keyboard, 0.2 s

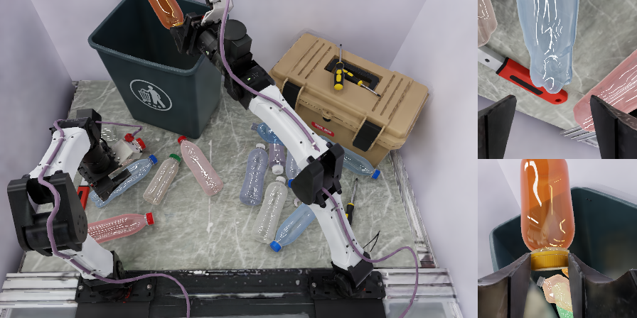R -124 542 699, -62 -12 77, 73 27 63, 39. L -371 867 428, -1 100 4, 69 4 -72, 79. Camera 957, 2 85 52, 100 -3 0

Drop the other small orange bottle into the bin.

R> w1 x39 L> f1 s2
